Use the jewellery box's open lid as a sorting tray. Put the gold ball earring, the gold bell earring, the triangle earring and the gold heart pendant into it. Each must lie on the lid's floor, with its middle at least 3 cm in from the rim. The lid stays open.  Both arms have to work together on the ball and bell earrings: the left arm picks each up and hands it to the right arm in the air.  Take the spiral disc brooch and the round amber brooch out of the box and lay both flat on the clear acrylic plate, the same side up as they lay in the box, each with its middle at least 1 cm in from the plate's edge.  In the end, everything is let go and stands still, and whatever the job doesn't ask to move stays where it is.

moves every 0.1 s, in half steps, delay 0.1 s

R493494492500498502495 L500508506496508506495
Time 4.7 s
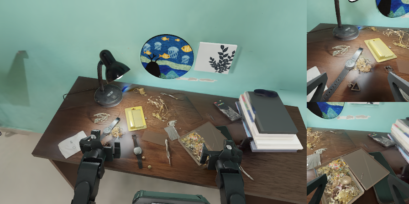C549 R568678351503534594600499497099e573677230 L457677359508534593600498492099e438677239

R491488487500494502495 L499518508493514511495
R489484487501488508492 L493516511489522519492
R493492486499484510492 L493512511485526521492
R507498489496486506492 L495506508486528523492
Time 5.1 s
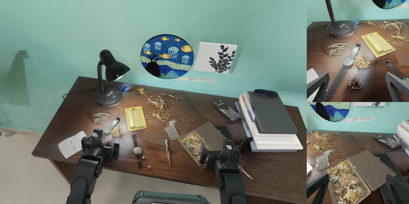C549 R564676350495533594600505503091e574676230 L458680359516542590598504481090e432676242

R515498489496486504492 L497506508488528523492
R511496491498486506492 L496508506488528523492
R511498491498486506492 L494510504486526523492
R512500493499486508492 L494508506485526521492
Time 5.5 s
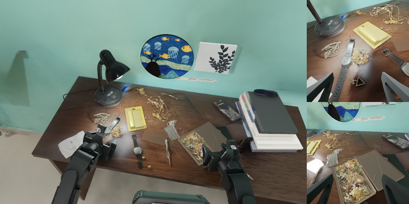C549 R563674349482533593598512515078e580675229 L458681360525554581591516461077e420672249

R514504493496486506492 L496508506485528521492
R516506495496486506492 L492510507486526523492
R514502497496486506492 L490512507486526523492
R516502497496488506492 L494510504485528521492
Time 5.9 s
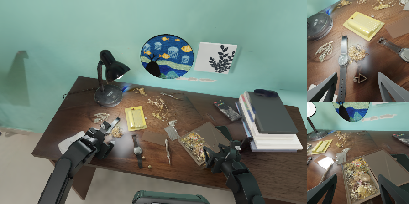C549 R562674347468532589594520526065e586673229 L459683361531566569578523442064e411666258

R514496501499486508492 L490510505486526523492
R514496501499486508492 L488512507486526523492
R516498503498486506492 L492512505485526521492
R514498501498486506492 L488512507484526523492
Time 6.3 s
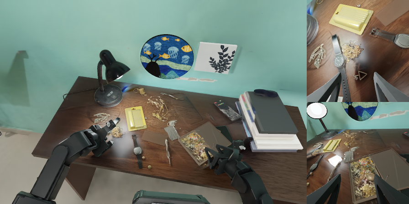C549 R561674346456530584589527537053e592671230 L459684361533577555561526426051e405660268

R514498503498486506500 L490512505483526521492
R512498501498486506500 L488512507486524523492
R510500501498486506500 L488514503486524523492
R508500499497486508500 L490512503483526521492
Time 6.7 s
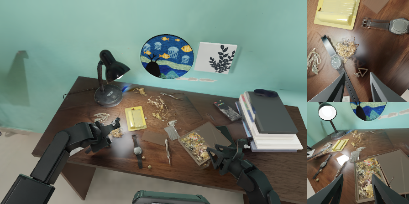C549 R561672345444526578581534547046e597668232 L460686361529588538539525411037e402653280

R506500502497484508500 L488512505483526521493
R504500500498484506500 L484512507486524523500
R506502500496484506500 L486514503484524523500
R504502498497484508500 L488514501483526521500
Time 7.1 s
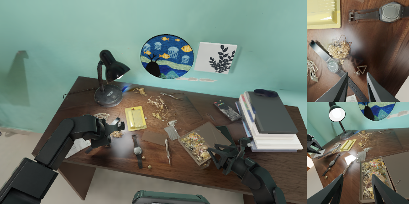C549 R561671345433522571572541556046e602666235 L460688361522595523517519403030e402647291

R504502500496484506500 L488512505483524521500e498448558
R504502500496484506500 L490512503483524521500e500444560
R504502500498484506500 L482512501486526525500
R506502502499484508500 L480512501484524523500
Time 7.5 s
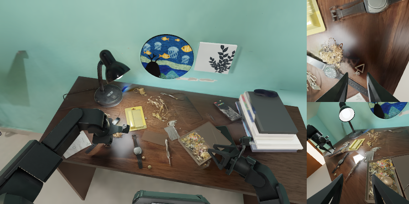C549 R560670344424517563562546563046e606664239 L459689361511599510495511401030e404638302

R506504500497484508500 L488514501482524523500e516446557
R506504502496484506500 L494518504489514515500e511452545
R506502500496484506500 L498518504496508506500
R506502500496484506500 L492526497496504504500
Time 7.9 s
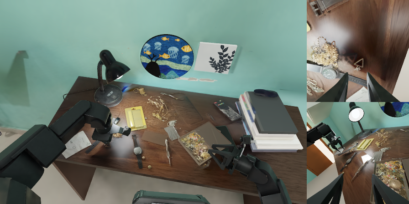C549 R559670343417511554552550569046e608662243 L458691362501600503484503401030e406630309

R506504500496486506500 L495528492494502504500
R508506501496492502500 L504522494e505486514
R506502500 L505518492e501480514
R502494494 L492508499
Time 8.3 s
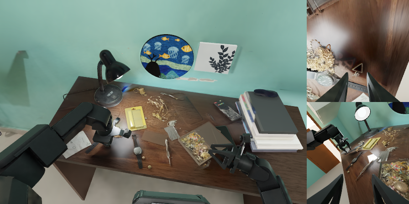C549 R558670343412508547544554572046e610660247 L459696360500600499481499402030e407630311

R497488490 L492498505500502502500
R495486486 L492502503
R499494486 L492502503
R503500488 L492502503
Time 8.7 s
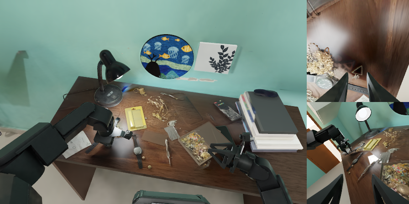C549 R557668342412508547544553572046e610660247 L459696361500600500481500402030e407628312

R505500492 L494502500
R508500493 L494502500
R508502493 L496500500
R508502493
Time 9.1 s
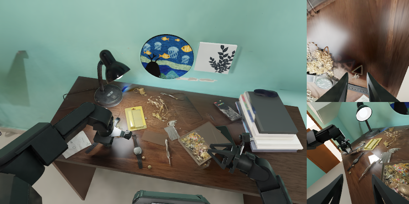C549 R557668342412508547544553572046e611660246 L458696361500600500481500402030e407628312

R506502494
hold
hold
hold
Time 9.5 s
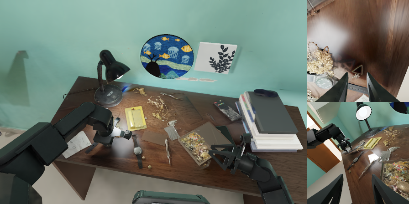C549 R558668341412509547544553572046e611659246 L458696361500600500481500402030e407628312

hold
L496508500
L494514500
L496518500
L500516498
L504516496
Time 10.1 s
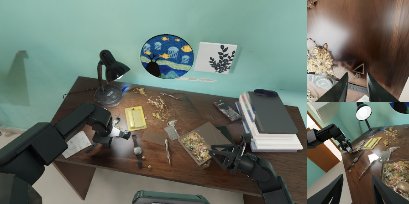C549 R558668341412509547544553572046e611659245 L456698362499600500481500402030e407628312

L504518496
L506516494
L505516492
L507516491
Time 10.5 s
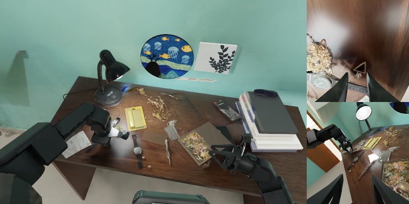C549 R558668341412509547544553572046e611659245 L455699362498600501482501402030e407628312

L509514491e502500502
L511510491e502498502
L507506491
L512502495
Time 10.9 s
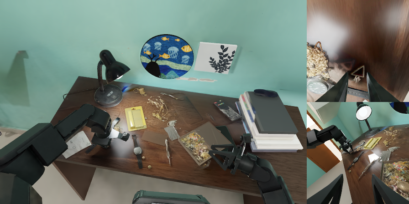C549 R558668341412509547544553572046e611659245 L455701362498600500482500402030e407628312

L512502495
L508502495
L504502498
hold
L506500500
L510498499
L514498499
L514498499
L516498499
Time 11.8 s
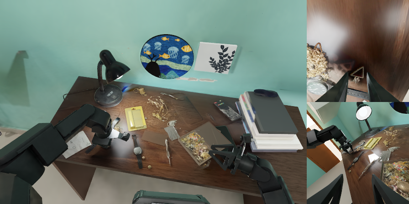C549 R558668341412509547544553572046e611659245 L456701361498600500483499402030e407628312

L516498499
L514498499
L514498499
L514498499
L512498499
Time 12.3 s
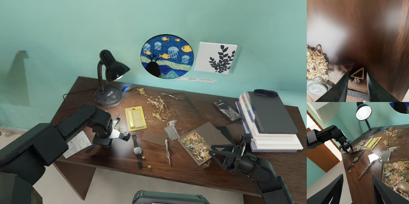C549 R558668341412509547544553572046e611659245 L457701361498600500482499402030e408629312

L504498500
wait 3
L492500503
L486502503
L488502503
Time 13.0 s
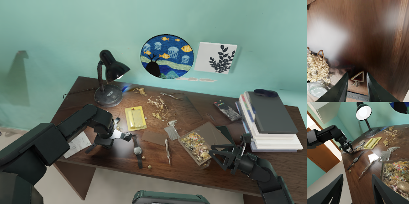C549 R558668341412509547544553572046e611659245 L458700361500600500481499402030e408629312

L488502503
L492500503
L492500503
L494500502
L496500502
L496500500
L496500500
L496500500
L496500500
L496500500
L496500500
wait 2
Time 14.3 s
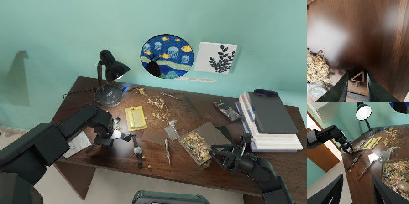C549 R558668341412509547544553572046e611659245 L458701361500600500481500402030e408629312

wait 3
L498500502
L494500502
L496500502500500498495
L496500502500500500495
L496502500500500500492
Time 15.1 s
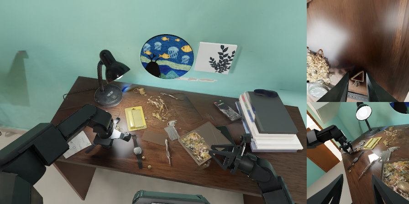C549 R558668341412509547544553572046e611659245 L458701361500600499481500402026e408629312

L498502500500500500492
L496502500500500502492
L498502500500500500492
L500500500500500500495
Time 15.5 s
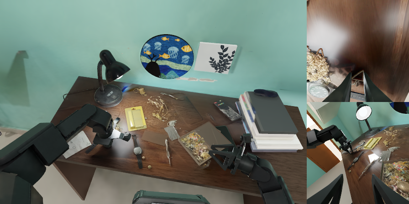C549 R558668341412509547544553572046e611659245 L457701361500600500481500402019e408629312

L498500500500500500495
L500492498500500500506
L500482498
L506456500501504486500
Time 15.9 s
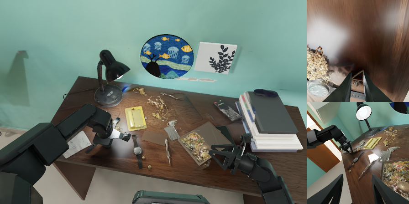C549 R558668341412509547544553572046e611659245 L456700361499600499481499402019e407628312

L512436503504510474500
L521424507510512467500
L530428504510514465500
L548440497508516465500e479482493
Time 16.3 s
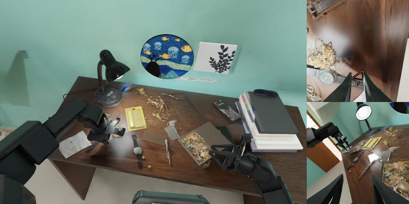C549 R558668341412509547544553572046e611659245 L458689361519598500476504403019e402625309

L558450494507516463500e488488497
L558460492508516467500
L565468485506516466500
L571476485507516463500
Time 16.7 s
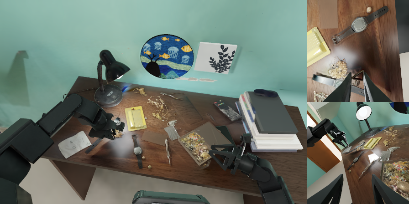C549 R558668341412509547544553572046e611659245 L466681361540592501471514405019e399624308

L578486474503516462500e506514496
L586484474503518462500e510508503
L578486472504520468500
R482502505500496502500 L579480480503516464500
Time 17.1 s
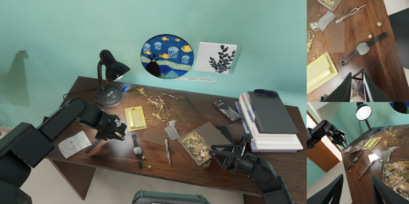C549 R558668341412509547544553572046e611659246 L478678358564577499468525409019e400627307

R465504511500492504500 L585482478505518464500
R449504516501486508500 L586486472503518464500
R443500522501484512500 L582488472503518464500
R441504522499482512500 L580486472503518464500
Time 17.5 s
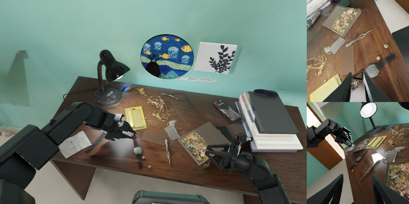C549 R552668342408506539536554576046e610660251 L490674358581559496468538413019e402629307

R443506520499482512500 L580490468502518466500
R446506524499484510500 L578492470502518466500
R444504524499484510500 L578492472501518464500
R443502522499482512500 L575496477502516466500
